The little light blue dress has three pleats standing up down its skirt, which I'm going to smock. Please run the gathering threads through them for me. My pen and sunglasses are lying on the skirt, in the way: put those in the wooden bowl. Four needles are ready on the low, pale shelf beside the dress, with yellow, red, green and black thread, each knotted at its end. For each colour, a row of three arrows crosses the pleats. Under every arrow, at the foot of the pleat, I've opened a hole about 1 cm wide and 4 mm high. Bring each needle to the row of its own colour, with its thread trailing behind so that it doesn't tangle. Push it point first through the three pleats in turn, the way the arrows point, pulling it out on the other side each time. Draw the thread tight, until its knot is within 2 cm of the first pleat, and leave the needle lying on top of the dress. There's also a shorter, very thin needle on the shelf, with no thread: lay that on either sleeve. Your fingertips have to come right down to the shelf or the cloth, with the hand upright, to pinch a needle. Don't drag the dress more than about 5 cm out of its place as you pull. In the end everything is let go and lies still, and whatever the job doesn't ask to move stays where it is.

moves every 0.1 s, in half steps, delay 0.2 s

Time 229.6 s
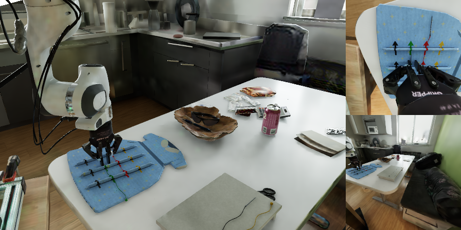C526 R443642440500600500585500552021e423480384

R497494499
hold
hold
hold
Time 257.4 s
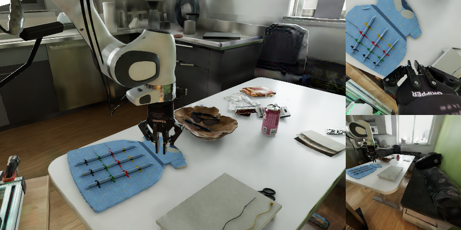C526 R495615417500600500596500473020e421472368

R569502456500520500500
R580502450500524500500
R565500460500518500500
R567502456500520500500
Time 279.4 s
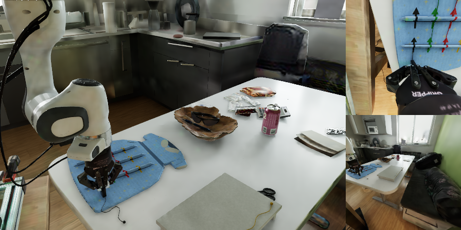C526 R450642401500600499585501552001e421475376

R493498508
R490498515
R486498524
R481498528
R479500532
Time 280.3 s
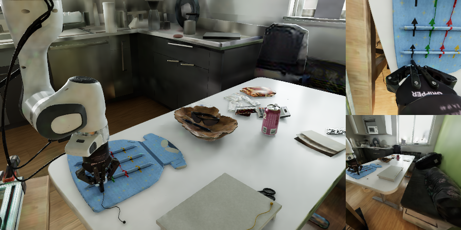C526 R447641407500600500585500553001e419475377

R491500516
R491500516
R492500514
R496500509
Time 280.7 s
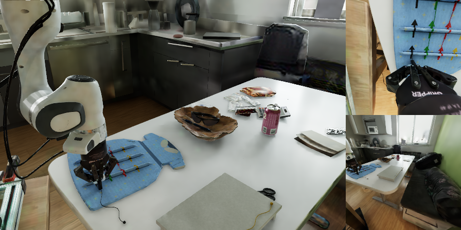C526 R445641409500600501585500553001e418475379

R497500504
hold
hold
hold
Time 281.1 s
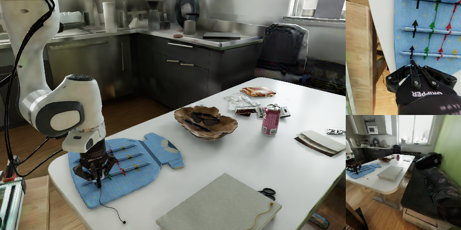C526 R444641411500600501585499553001e417475379

hold
hold
hold
hold
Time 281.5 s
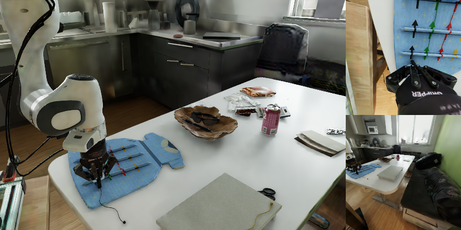C526 R445642411500600500585500552001e417475380

hold
hold
R500502500500506500499
R498504501500512500499
R498504501502510499499
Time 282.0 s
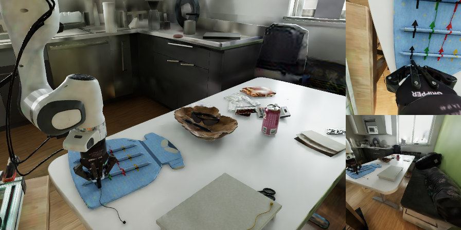C526 R444642411500600499585501552001e416475380

R498504501502506499499
R496504502
R495504503
R488504507
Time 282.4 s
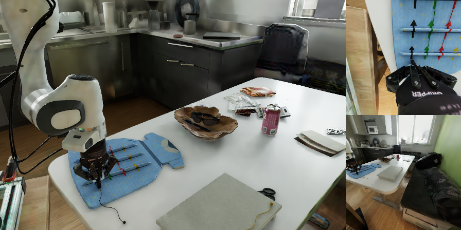C526 R444642411499600499588501548001e416475380

R482504510
R484504509
R483504511
R484504513
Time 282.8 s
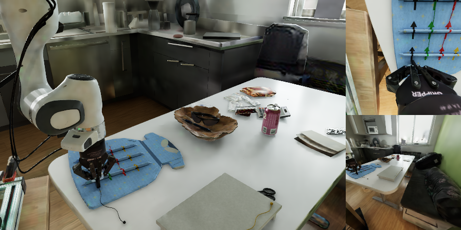C526 R443642411499600499588501547001e416475380

R490504510
R492502514
R492502515
R493502513
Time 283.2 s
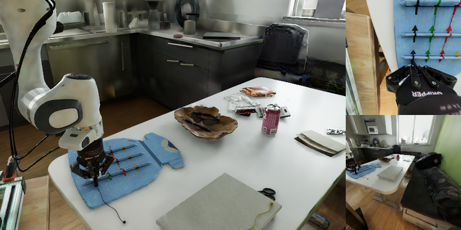C526 R442642413499600499588501547001e415475381

R495502507
R496502502
R500502500
R500502500
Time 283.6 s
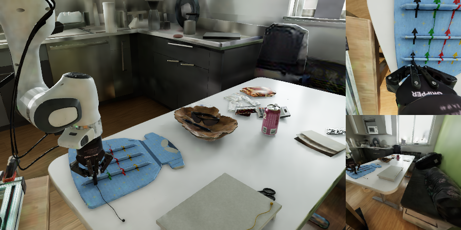C526 R441641414499600500588501547001e414475381

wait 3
R500502500500500500514
R500498500
R501494497500500500507
R503490494
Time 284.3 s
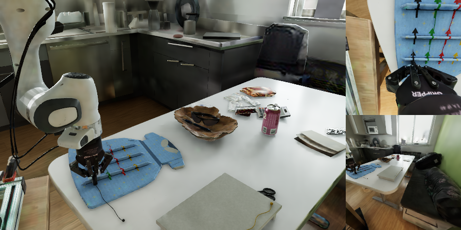C526 R440642414499600500588501548008e414475381

R505476493500500500505
R506460490500502500511
R501450497500500500508
R492440502
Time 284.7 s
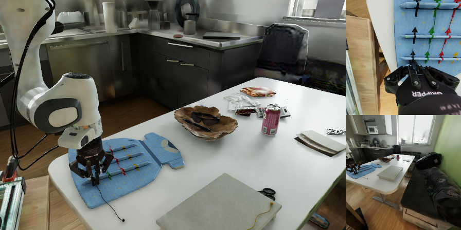C526 R441641414500600500588500547016e414475381

R471450527
R455462547
R459474538
R469488531
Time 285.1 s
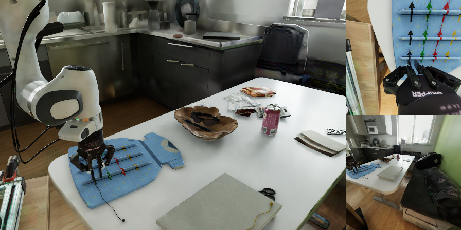C526 R441636417501600500588499547021e410472378

R482496521
R492508511
R497520504
R500528496
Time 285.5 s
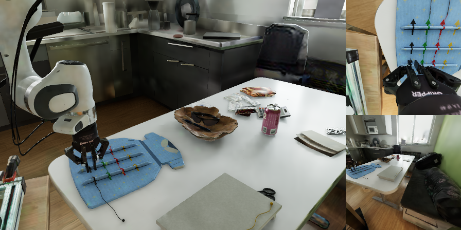C526 R436635423501600501588499547021e407472379

R502532492
R508526486
R515520482
R520512478501494502500
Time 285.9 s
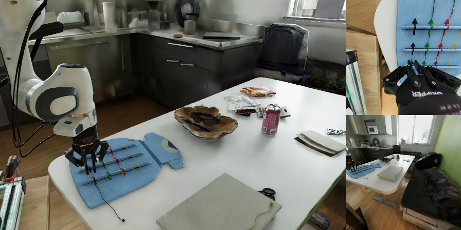C526 R435638423500600499588500547021e408473381

R522506477501490502500
R523502476503488501500
R519498476502488499500
R515500474500490500500e509498491
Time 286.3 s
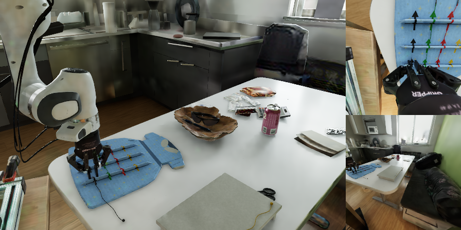C526 R438640421500600499588500547021e411475383

R513500470498488501500
R516502466498488501500
R517502464498490501500
R514504467498494501500
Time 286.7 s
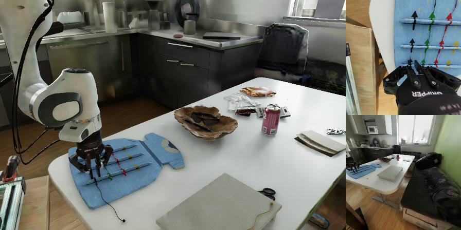C526 R439640421500600500586500551021e412475382

R513506470
R512506471
R512506471
R512506471
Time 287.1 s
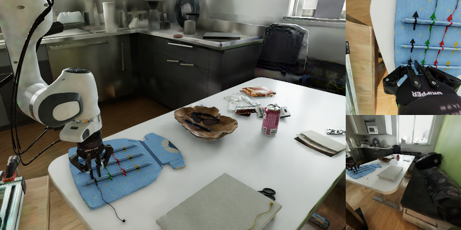C526 R440640420500600500585500552021e412475382

R512506471
R512506471
R512506471
R512506471
R512506471
R505504479498500501500
R498502488498504501500
R493500492498506501500
R490498499498508501500
R488496502498508501500
R487498505498506501500
R487498505
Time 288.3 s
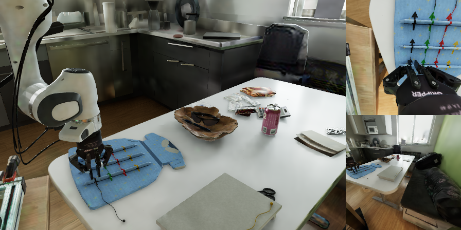C526 R439640421500600500587500550021e411475382

R490502503
R495506498
R500506496
R501506497
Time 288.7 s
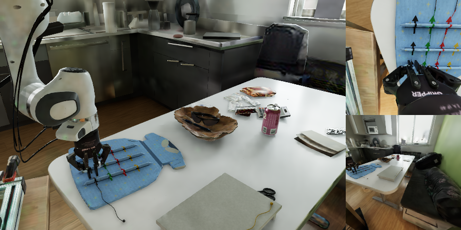C526 R437640422501600500587499549021e410475383

hold
hold
hold
hold
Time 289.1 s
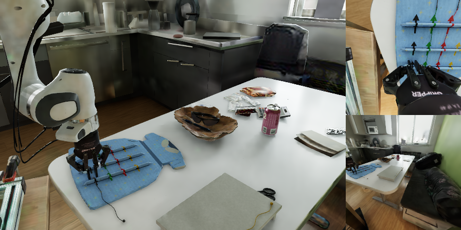C526 R437641421500600499588500548021e410475384

hold
R503502496
R503504496
R503508496
R501510497
R502508499
R503506501
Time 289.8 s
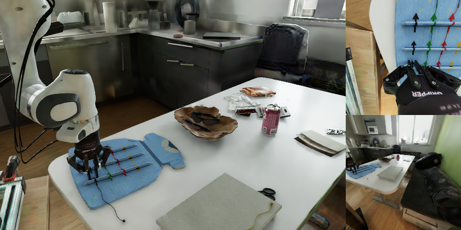C526 R437641421500600499588500547021e410475384

hold
hold
hold
hold
hold
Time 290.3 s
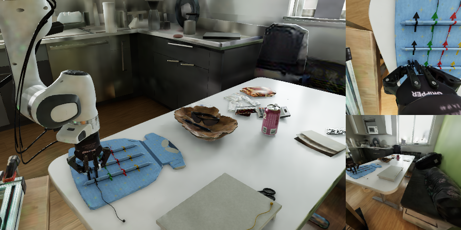C526 R437642421500600499588501547021e411476384

hold
hold
hold
hold
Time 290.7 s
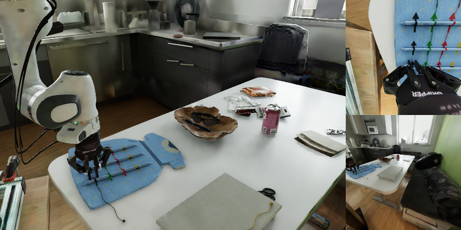C526 R437642421500600500588500548021e411476384

hold
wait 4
R499502498500500500493
R499502498500500500493
R499502498500500500495
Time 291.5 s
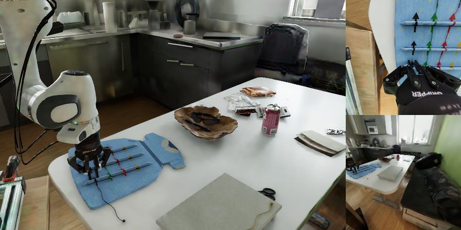C526 R437642421500600500588500548020e411476384

hold
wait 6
R501502497500502500494
R501502497500500500494
R501502497500500500495
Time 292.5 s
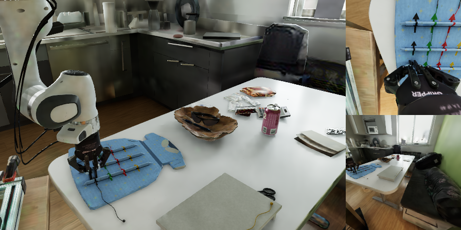C526 R437642421500600500588500548013e411476384

R501498497
R501498497
R501498497
R501498497
R501498497
R501498497
R501498497
R501498497500500500493
R501498497500500500493
R501498497500500500494
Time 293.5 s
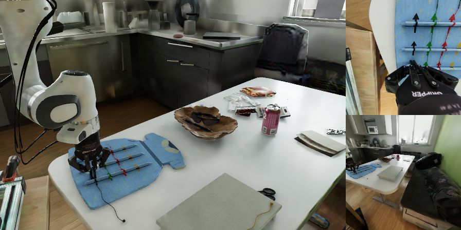C526 R437642421500600500588500548007e412476384

hold
hold
hold
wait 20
R498500501
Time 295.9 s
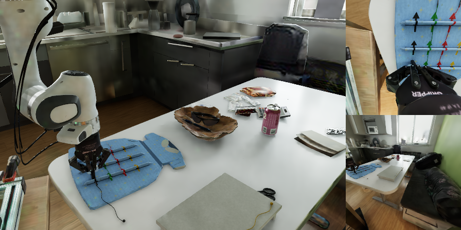C526 R437642421500600500588500548001e412476384

R498502501
R497502504
R497502506
R494502515
R492502523
R494502522
R493504524
R493504524
R493504524
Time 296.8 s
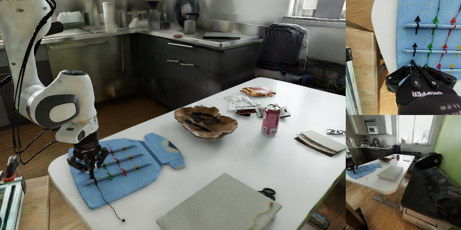C526 R436642422500600500587500550001e411476385

R493504524498506501499
R493506524498506501499
R495506523498508501499
R498506522496508502499
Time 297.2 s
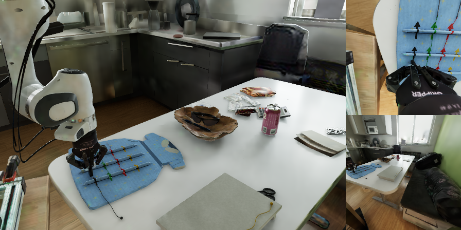C526 R434641425500600501586499550001e410476385

R502506517496506500499
R505506513496506500499
R506508511498506501499
R506508511498506501499
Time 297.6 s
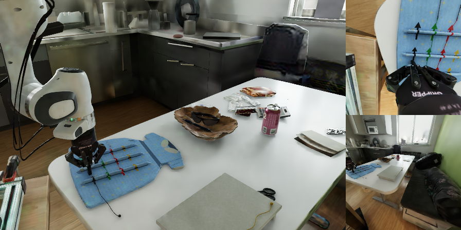C526 R433641426500600501587500550001e409476385

R507508510498506501499
R507508508498506501499
R506508506
R504508503
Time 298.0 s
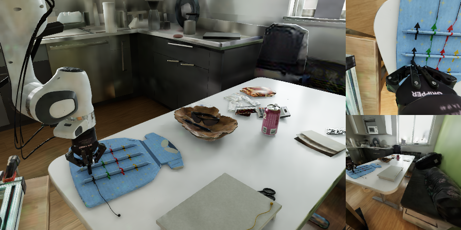C526 R433641427500600500587500549001e408476386

R503506501
R499504498
hold
R498500496
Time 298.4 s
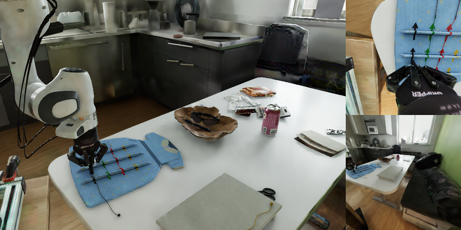C526 R434642428500600500588500548001e409477387

R498500496
hold
R498500496
R498500496
R498500496
R498500496
R498500496
hold
R498500496
R498500496
R498500496
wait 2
R496498497500502500514
R497494499
R499490494500504500507
R498486492
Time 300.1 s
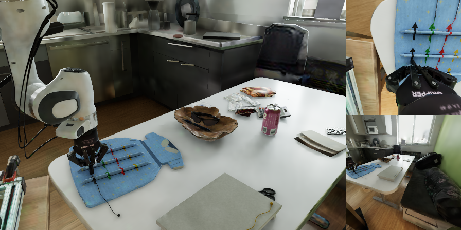C526 R434642428500600500588500547008e409477387

R502478487500502500505
R508470486500502500511
R510468490502502499508
R511468494
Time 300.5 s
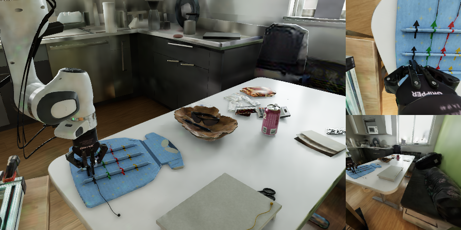C526 R434642426500600499589501546016e408476386

R509474495
R509480495
R511486494
R513492500
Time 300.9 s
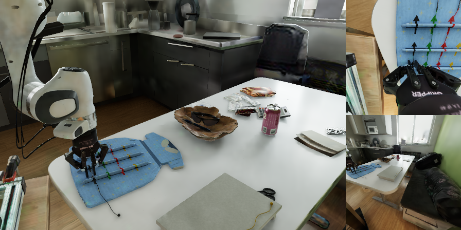C526 R435640423500600498589501545020e408475385

R514496504
R515496510504496500500
R512496514506496499500
R512496514506496499500
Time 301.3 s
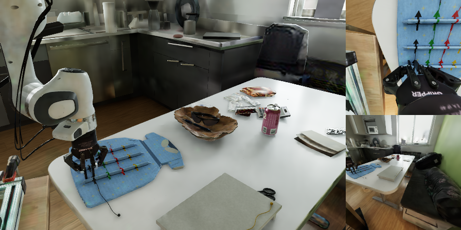C526 R435641421499600497590502544020e408475384

R512496514506496499500
R512496514506496499500
R512496514505496497500
R511496512
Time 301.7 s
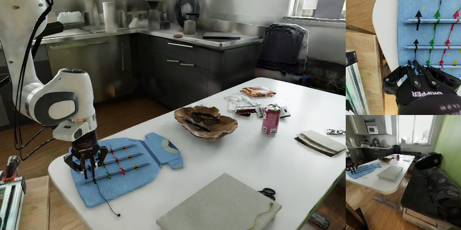C526 R435641421499600498590502544020e409475384

R507496510
R504498507
R503498505
R502500504
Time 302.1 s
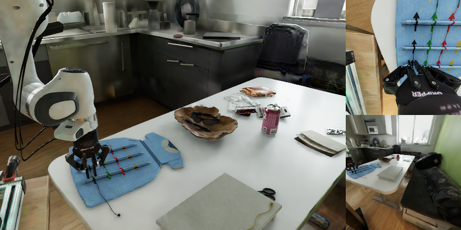C526 R436640422500600499589500546020e409475384

R502500504
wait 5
R500506500
R499512503
R499512503
R499510503
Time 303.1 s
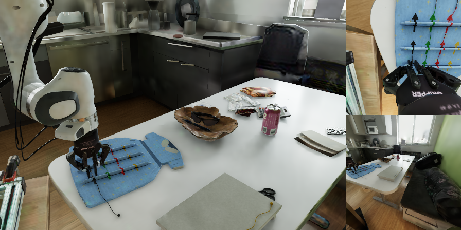C526 R436640423500600500589500546020e409475384

R502508504
R502506504
R501504502
hold
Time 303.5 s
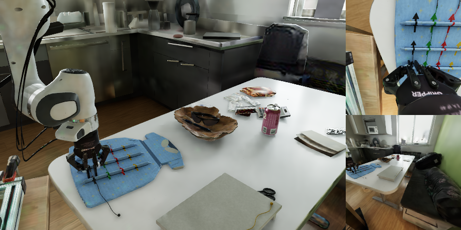C526 R436641423500600499589500546020e410476385

hold
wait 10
R500500500500502500493
R500500500500502500493
R500500500500502500495
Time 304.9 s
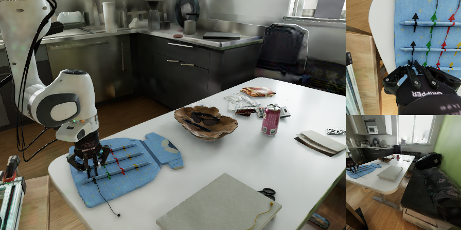C526 R436642423500600500589500546019e410476385

hold
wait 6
R500500500500500500494
R500500500500500500494
R500500500500500500495
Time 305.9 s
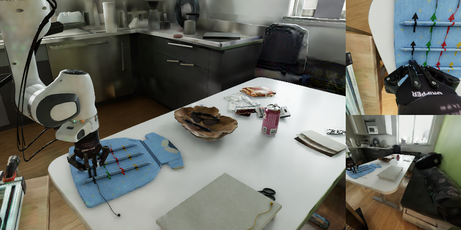C526 R436642423500600500589500546013e410476385

hold
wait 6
R500500500500500500493
R500500500500500500493
R500500500500500500495
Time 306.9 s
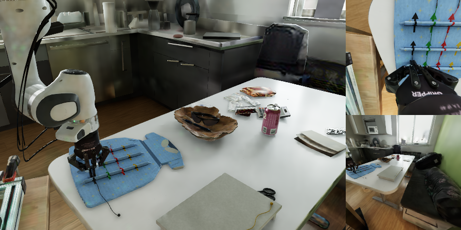C526 R436642423500600500589500545006e410476385

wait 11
R497502499
R497504499
R496506502
R496506505
R492506511
R491506516
R486506521
R484506525
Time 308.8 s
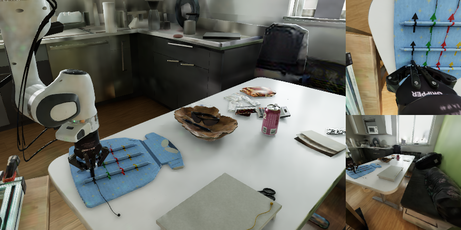C526 R436642424500600500589500545001e410476386

R483506527
R483506527
R484508525
R485508522
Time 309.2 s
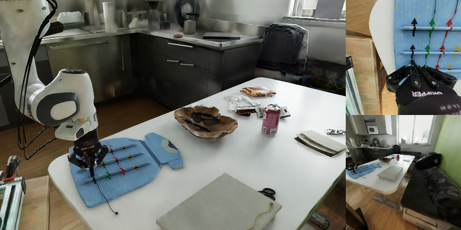C526 R435642426500600501589499545001e409477386

R489508517
R488506516
R488504516
R490502515
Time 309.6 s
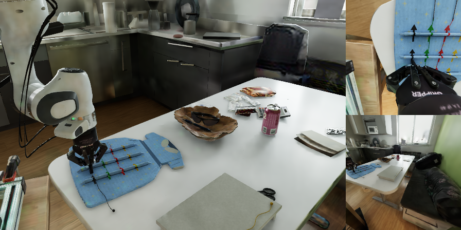C526 R433642429501600501589499545001e408477387

R491502509
R494502506
R495502503
R495502503
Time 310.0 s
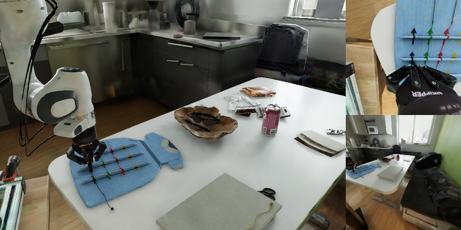C526 R432642431501600502589499545001e408477388

R495502503
R495502503
R495502503
R495502503
